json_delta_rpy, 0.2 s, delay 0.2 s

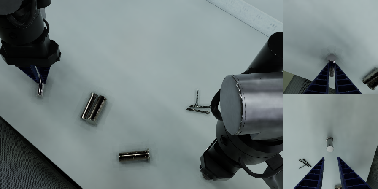R 381 -216 101, -2 0 -100, -100 4 2, 33. L 313 207 22, -11 -9 -99, 62 -79 0, 13. Camera 177 -207 717, 33 27 -91, 63 -78 0

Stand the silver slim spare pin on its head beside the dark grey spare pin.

{"right": {"position": {"x": 3.2, "y": 9.9, "z": 5.9}, "rotation": {"roll": 2.9, "pitch": 1.6, "yaw": -2.5}}, "left": {"position": {"x": 4.8, "y": -8.0, "z": 11.6}, "rotation": {"roll": -2.0, "pitch": -0.4, "yaw": 2.8}, "grip": 0.00}}
